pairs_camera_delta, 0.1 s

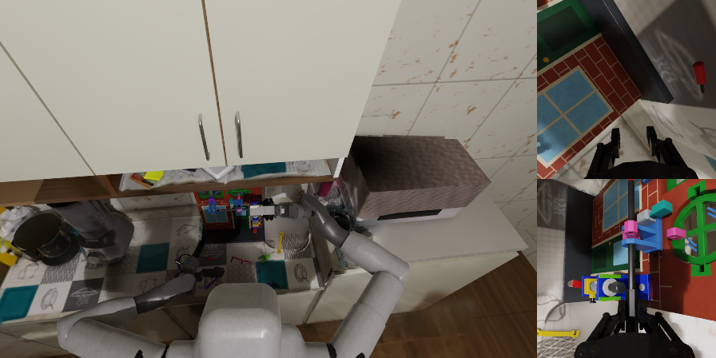R -32 125 1156, -58 6 81, -4 -100 5, 15. L -294 279 1227, 5 -36 93, -50 80 34, 34. Camera 1231, 2 -63 -77

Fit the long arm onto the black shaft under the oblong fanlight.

R: position x=+0 y=+0 z=+0 rotation rx=+0.1 ry=+0.0 rz=+0.0 grip=-15 | L: position x=-28 y=+19 z=-1 rotation rx=-7.5 ry=-5.6 rz=+9.5 grip=+1
